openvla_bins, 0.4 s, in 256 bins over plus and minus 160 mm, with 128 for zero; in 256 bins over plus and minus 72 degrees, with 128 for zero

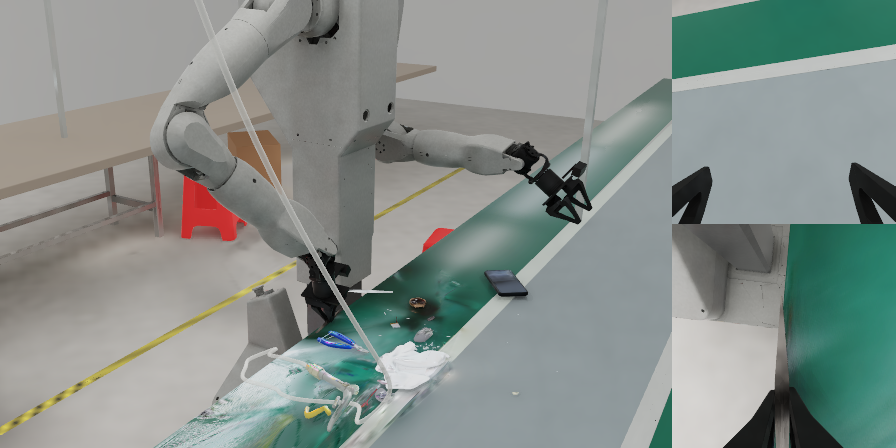R -17 236 1883, 11 80 59, 89 19 -42, 9. L 653 -29 1976, 70 70 -17, -58 41 -70, 89. Base. Camera 879, 0 -94 -34

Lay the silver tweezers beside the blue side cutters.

132 119 122 127 129 126 1 128 128 128 128 128 128 252 128 128 128
